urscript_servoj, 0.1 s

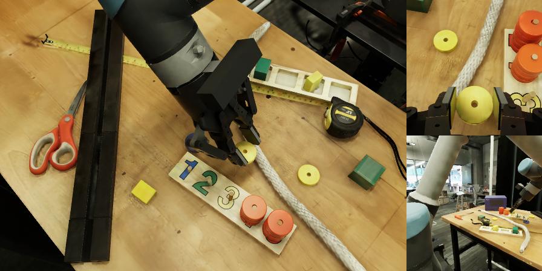R joints -203 -62 92 -95 -62 -135, 592 23 78, -16 58 -80, 96 27 0, 33. Camera 780 149 538, -30 -35 -89, -75 67 -1
servoj([-3.5383, -1.0850, 1.6054, -1.6561, -1.0819, -2.3541])
rq_move(156)

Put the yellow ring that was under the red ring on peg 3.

servoj([-3.5156, -1.0250, 1.5517, -1.7660, -0.9937, -2.1308])
rq_move(195)
